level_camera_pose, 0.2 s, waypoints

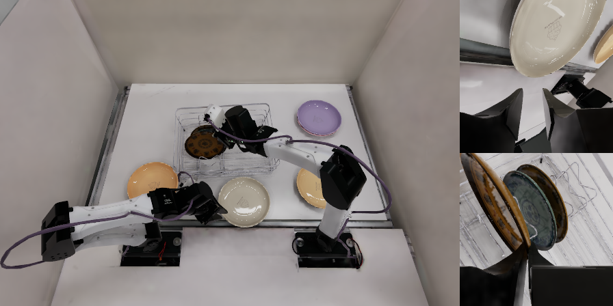R -42 773 510, -65 59 47, 48 -16 86, 4. L -35 844 251, 48 83 29, 65 -56 52, 24. Camera 940, 0 87 50, 100 0 0
R489693378435559547548484586004 L491711313548583529565444552024

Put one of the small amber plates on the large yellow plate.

R491676378435560547547483586000 L491711313549582529564443551024
